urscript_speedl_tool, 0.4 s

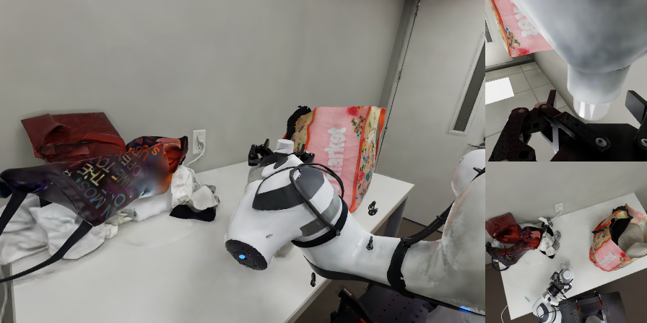R 122 142 593, 30 -27 92, -95 0 31, 88. Camera 440, 2 32 95, 100 -7 0

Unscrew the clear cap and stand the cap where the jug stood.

speedl(in_tool([0.000, 0.000, 0.000, 0.00, 0.00, 0.00]), a=5)
rq_move(12)
